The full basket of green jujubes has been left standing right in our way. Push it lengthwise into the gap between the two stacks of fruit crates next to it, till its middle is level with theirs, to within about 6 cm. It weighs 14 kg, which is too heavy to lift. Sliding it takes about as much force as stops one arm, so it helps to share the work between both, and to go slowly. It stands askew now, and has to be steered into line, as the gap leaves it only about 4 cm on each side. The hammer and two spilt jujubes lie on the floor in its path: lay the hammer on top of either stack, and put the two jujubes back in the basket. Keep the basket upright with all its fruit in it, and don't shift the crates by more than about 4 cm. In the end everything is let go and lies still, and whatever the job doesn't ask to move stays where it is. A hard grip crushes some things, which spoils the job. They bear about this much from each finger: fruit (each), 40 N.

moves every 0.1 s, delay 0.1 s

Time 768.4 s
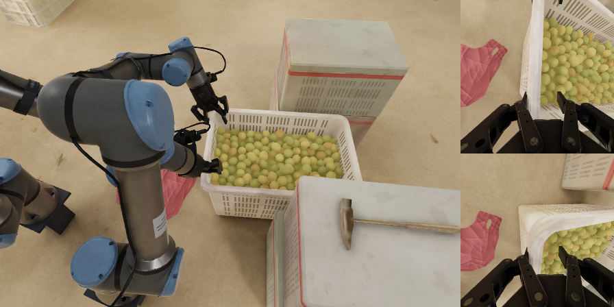C554 R486702424538587470592460500057 L483701370538587531592460500057

R509493500 L505493500
R509493500 L505493499
R509493500 L505492499
R508493500 L505493499
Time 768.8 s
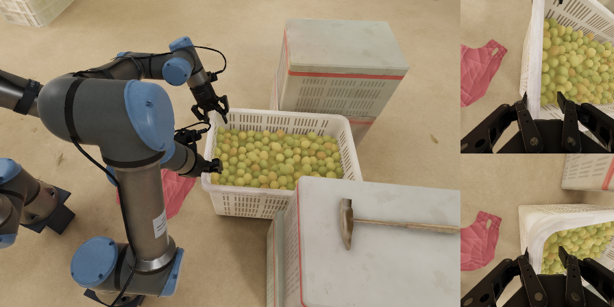C554 R487701424538588470592460500057 L483701370537587531592460500057

R509493500 L505493499
R509494500 L505493499
R509494500 L505494499
R509494500 L505494499
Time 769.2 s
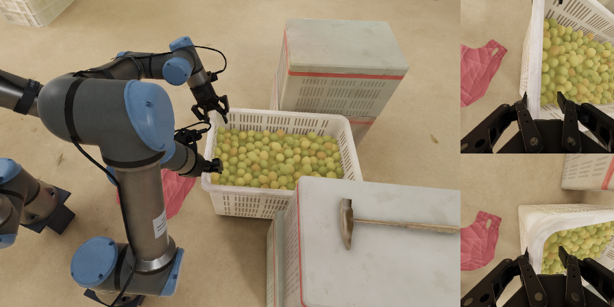C554 R487701424538587470592460500057 L483700370537587531592461500057

R509494500 L505494499
R509495500 L505494500
R509495500 L505495499
R509495500 L505495499
R509495500 L505495499
R509495500 L505495499
R510495500 L506494499
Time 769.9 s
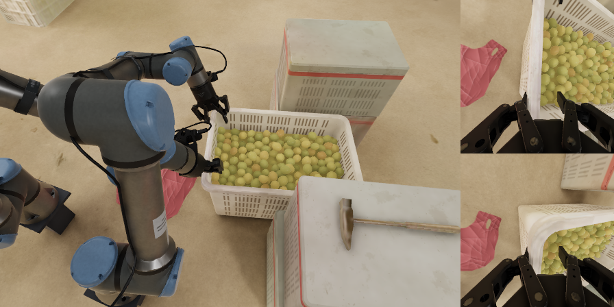C554 R487701424538588470592460500057 L483700370537587531592461500057

R509495500 L506495499
R509495500 L506495499
R509495500 L506495499
R510495500 L505495499
R500500500500500500500 L500500500500500500500
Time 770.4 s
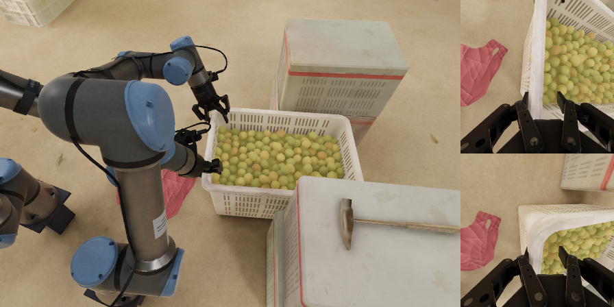C554 R488701424538588470592461500057 L483701370537588531592461500056

R500500500 L500500500
L495499500
R494501501 L497498500
R495500502 L497499500
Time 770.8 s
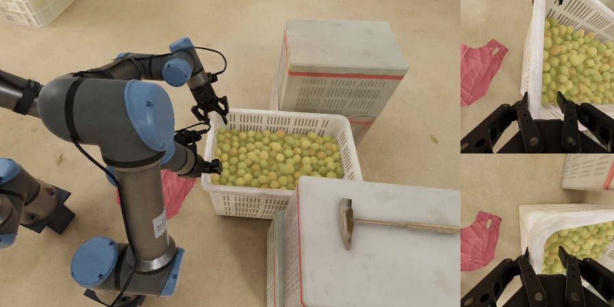C554 R487702424538588470592461500056 L483701370537588531592461500056

R496500501
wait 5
R501500501 L501500501
R503500501500500499500 L502501502500501498500
R505499502 L502502503
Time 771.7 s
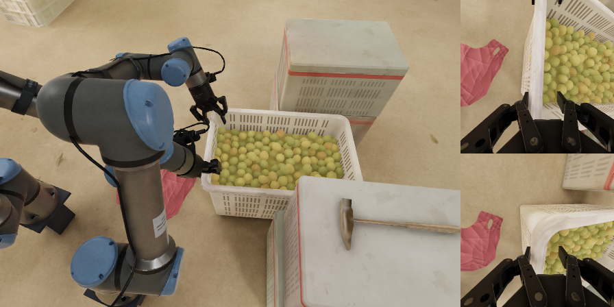C554 R486702424538588470592460500056 L482701370537587531592461500056

R506500502 L501505503
R504500501 L501503501
R503500500 L501501500
R503499500 L502499499
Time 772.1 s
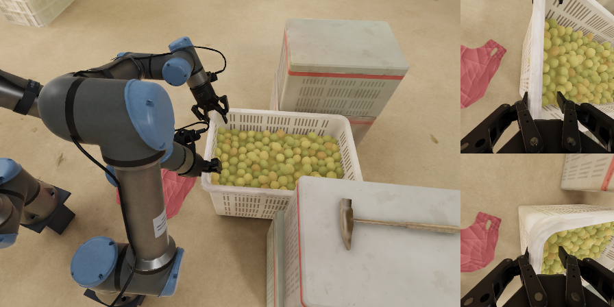C554 R487702425538587470592460500056 L483701371539587531591459500056

R503499500 L502499499
R504499500 L502499499
R505498500 L502499499
R505498500 L503498499
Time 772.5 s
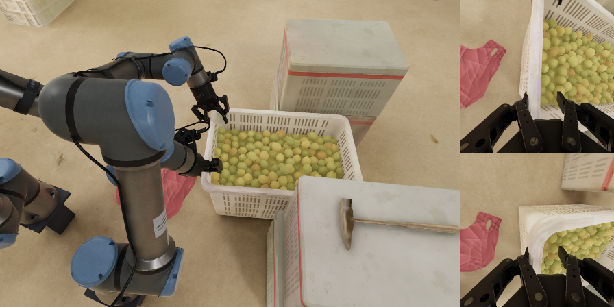C554 R487702425538587470592460500056 L483701371539587531591460500056

R506498500 L503497499
R506497500 L504496499
R507497500 L504496499
R507496500 L504495499
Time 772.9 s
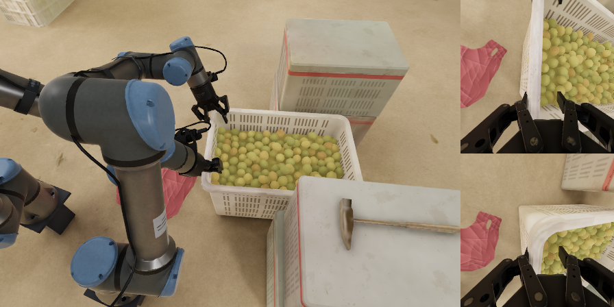C554 R487702425538588470592461500057 L483701371538587531592460500057

R507496500 L504495499
R507495500 L505495499
R507495500 L505494499
R507495500 L505494499
R507495500 L505494499
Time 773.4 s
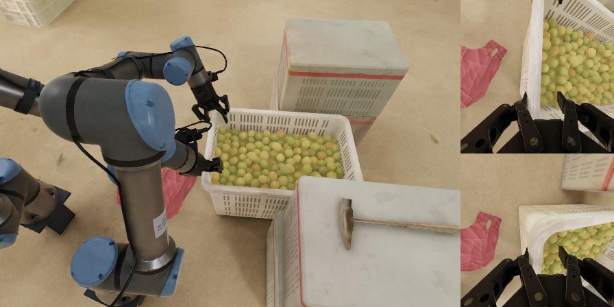C554 R487701425538588470592461500057 L483701371537587531592461500057

R507495499 L505494498
R508495499 L505493498
R507495499 L505494498
R508494499 L505493498
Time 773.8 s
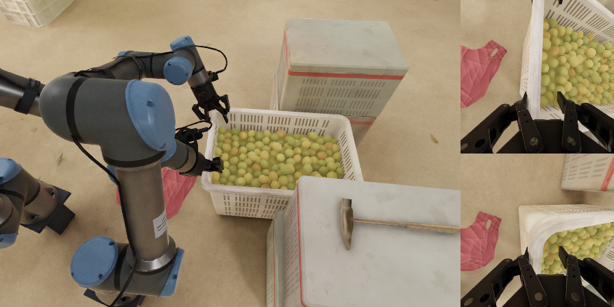C554 R488701425537588470592461500057 L484700371537588531592461500057

R508495500 L505493499
R508495500 L505494499
R507496500 L505494499
R507496499 L505495498
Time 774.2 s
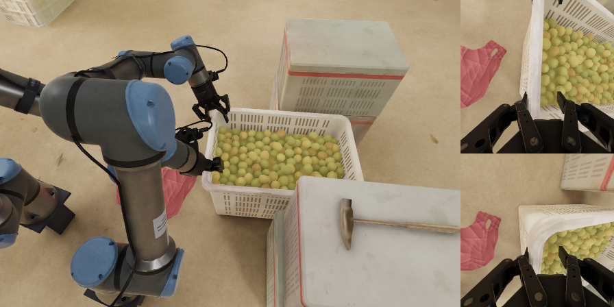C554 R488701425537588470592461500057 L484700371537588531592461500057

R508496499 L505495498
R508496499 L505495498
R508496500 L505495498
R508496500 L505495498
R508496499 L506495499
R508496499 L506495499
R508496499 L506495498
R500500500500500500500 L500500500500500500500
R500500500 L500500500
R498501500 L495501501
R495498501 L491498502
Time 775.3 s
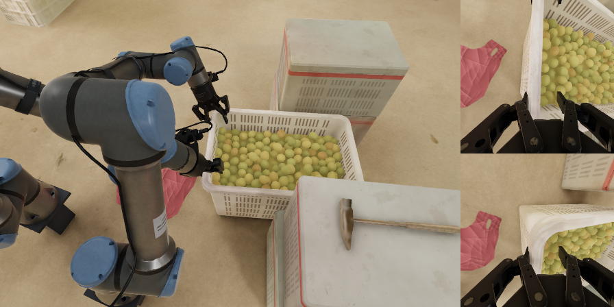C554 R487702424537588469592461500056 L484701371537587531592461500056

R495499501 L492498502
R496499500 L495500500
hold
hold
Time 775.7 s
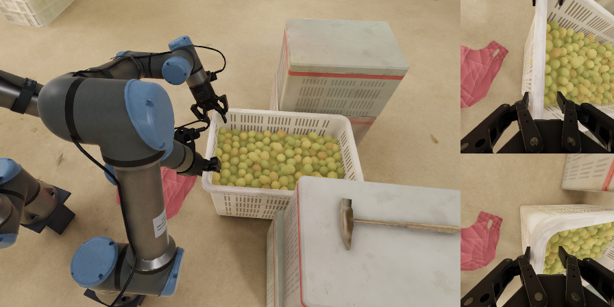C554 R486701425537588470592461500056 L482700371537587531592461500056

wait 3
R501501500 L501501499
R502501499501500498500 L503502498499500499500
R504501499 L504503498
R504501499 L504504498
R503501500 L503505498
R504502500 L504504498
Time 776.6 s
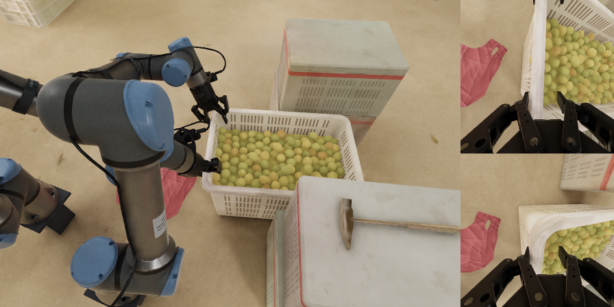C554 R487701424539587470591459500056 L483701370538587530592460500056

R503501500 L504502498
R503500500 L503500499
R503500500 L502498499
R504500500 L502499500
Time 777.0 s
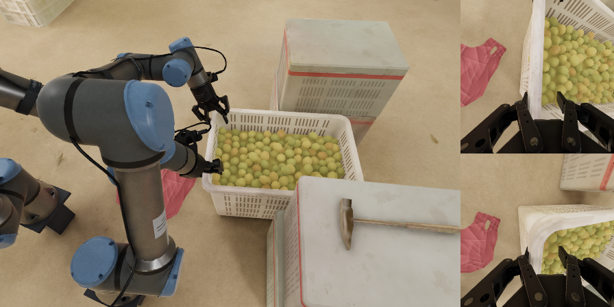C554 R488702424539587471591459500056 L484701370538587530592460500056

R505499500 L503498500
R505499499 L503498500
R506499499 L503498500
R507498499 L504497500
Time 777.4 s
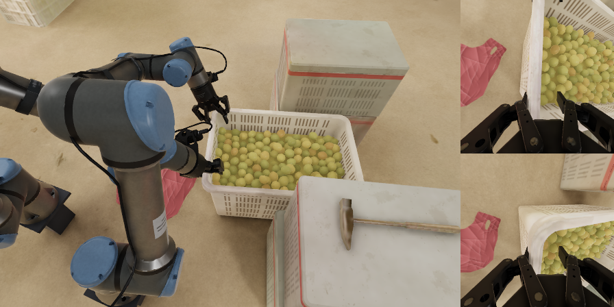C554 R488702424538588471592460500056 L484701370538588530592460500057

R507498499 L504496500
R507497499 L504496499
R508497499 L504495500
R508496499 L504495500
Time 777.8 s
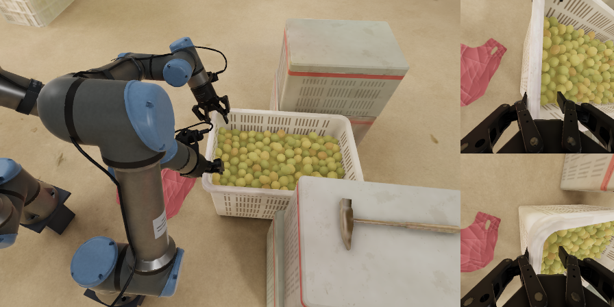C554 R488702424538588471592460500057 L484701370537588530592461500057

R508496499 L505494499
R508496499 L505494499
R509495499 L505493500
R508495500 L505494500
R509495500 L505493500
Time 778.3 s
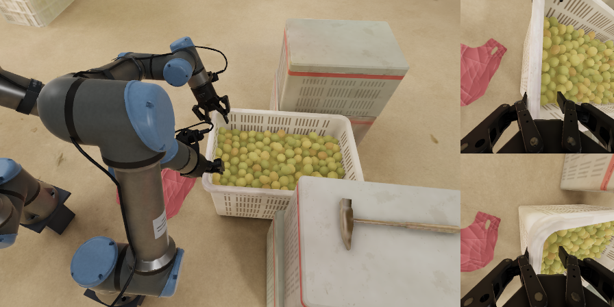C554 R488701424538588470592460500057 L484701370537588530592461500057

R509495500 L505493500
R509495499 L506493500
R509495499 L506493499
R509495499 L506493499
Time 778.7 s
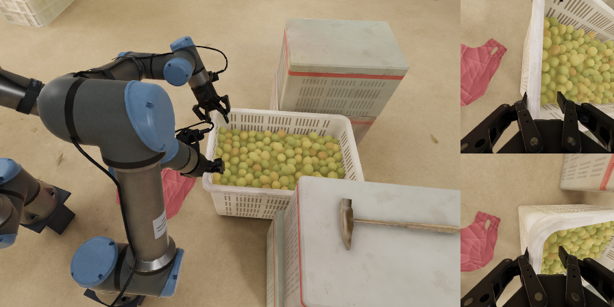C554 R488701424538588470592460500057 L484700370537588530592462500057

R508496499 L505494500
R509496500 L505494500
R509496500 L505494500
R509496500 L506494500
R508496499 L506495499
R509497499 L506495499
R509497499 L505495499
R500500500500500500500 L500500500500500500500
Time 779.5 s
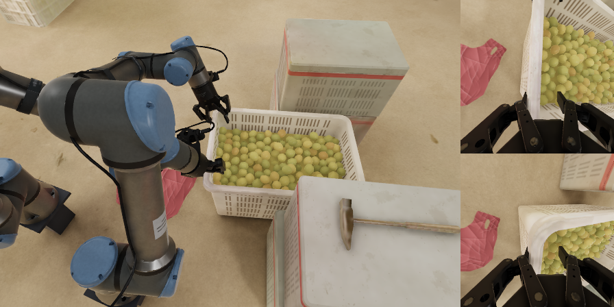C554 R488701424538588470592460500056 L485700370536588530592462500057

R500500500 L500500500
R497498501 L498500500
R500497502 L494500501
R497499502 L494500501
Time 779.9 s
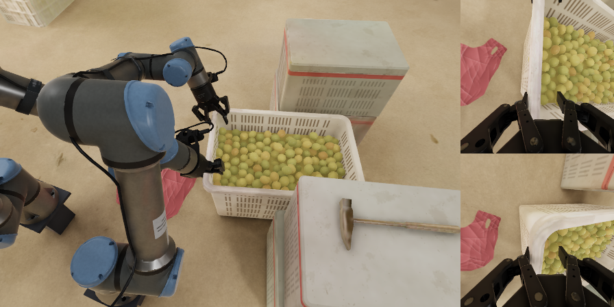C554 R487701424538588470592460500056 L484701370537588530592462500056

L496500501
hold
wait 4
R502501500 L502501500501500499500
R503502500500501499500 L503502500501500497500
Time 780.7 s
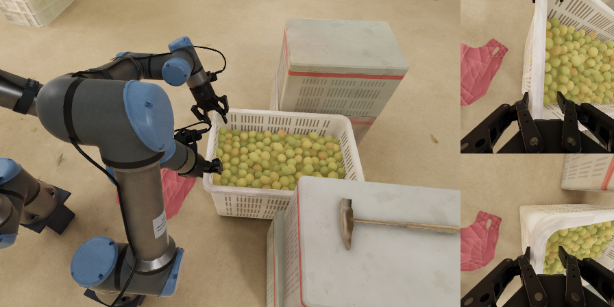C554 R487701424538588470592460500056 L483701370537588530592461500056

R505502500 L503504500
R505502500 L503505499
R504501500 L503502499
R503501500 L503499499
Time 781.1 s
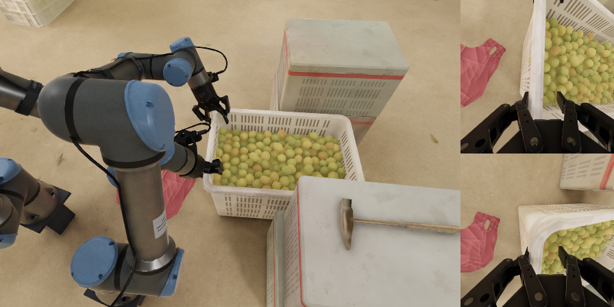C554 R488702424538587470591460499056 L484702370539587531591459500056

R503500500 L502498499
R504499500 L502498499
R505499500 L503497499
R505499500 L503497499
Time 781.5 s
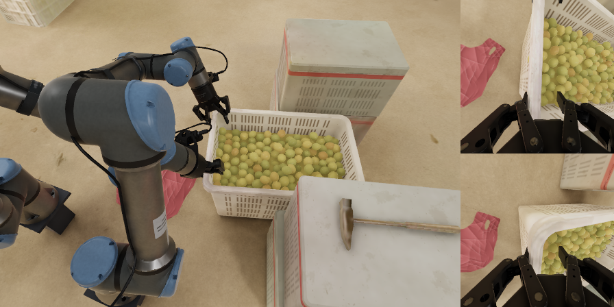C554 R488702424538587470592460500056 L485701370539587531591459500056

R506498500 L503497499
R507498500 L504497499
R507497500 L504496499
R507497500 L504496499
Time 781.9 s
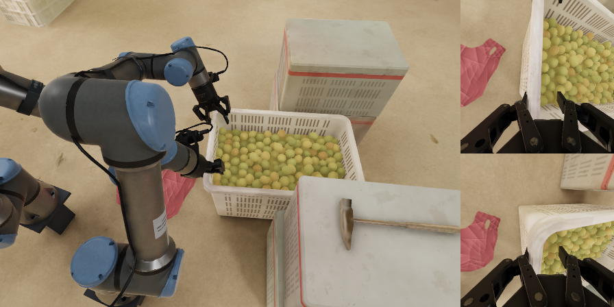C554 R488702424538588470592460500057 L485701370538587531592460500057

R507496499 L504495499
R507496499 L505495499
R508495499 L505494499
R508495499 L505494499
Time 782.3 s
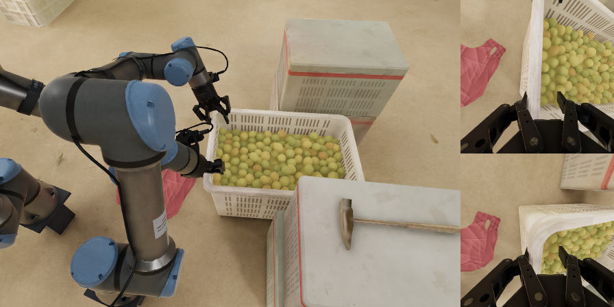C554 R488702424538588470592461500057 L485701370538587531592461500057

R508495499 L505493499
R509494499 L505493499
R508494499 L505493499
R509494499 L506492499
R508494499 L505493499
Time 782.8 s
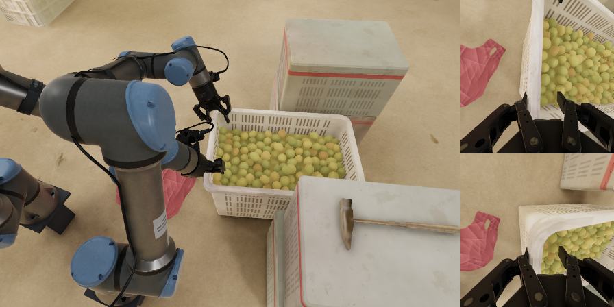C554 R489701424537588470592461500057 L485701370537587531592461500057

R509494499 L506492499
R508495499 L505493498
R508495499 L505493498
R508495499 L506494498
